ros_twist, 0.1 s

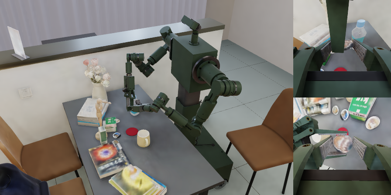R 453 -16 174, 12 39 -91, 16 -91 -37, 54. L 443 -13 165, 17 -85 -51, -98 -12 -12, 55. Camera 872 1471 1302, -28 -78 -56, -94 34 0

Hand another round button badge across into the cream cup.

right_twist: {linear: {x: 0.000, y: 0.000, z: 0.000}, angular: {x: 0.00, y: 0.00, z: 0.00}}
right_gripper: {position: 0.072}
left_twist: {linear: {x: 0.000, y: 0.000, z: 0.000}, angular: {x: 0.00, y: 0.00, z: 0.00}}
left_gripper: {position: 0.050}
